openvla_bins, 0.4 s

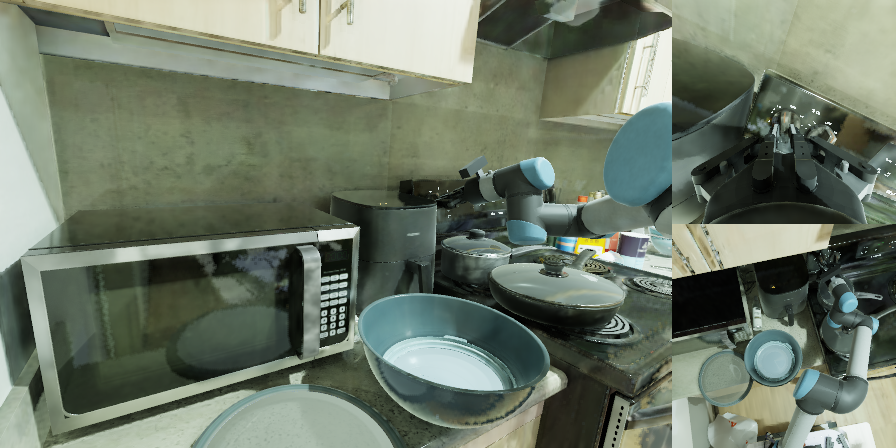R 321 -70 987, -50 16 85, 72 -47 51, 17. Camera 407, 3 -98 -21

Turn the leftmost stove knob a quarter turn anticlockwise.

128 128 128 198 106 6 53
